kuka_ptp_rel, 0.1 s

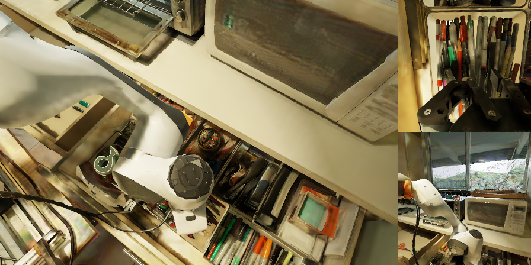R joints -31 38 -19 -114 28 142 13, 367 -431 96, -2 14 -99, 99 11 0, 32. Camera 312 -543 757, 34 29 -89, 64 -77 0

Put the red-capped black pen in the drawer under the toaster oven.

GRIP(28.7)
